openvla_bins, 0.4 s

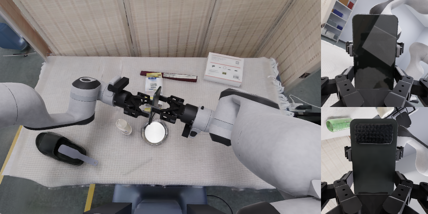R -13 -15 680, -93 -33 16, -32 54 -77, 72. L -35 9 706, 93 32 -16, -32 54 -78, 72. Camera 861, -2 -40 -92

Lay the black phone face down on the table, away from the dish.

128 128 128 128 128 129 97 127 128 128 128 127 127 255
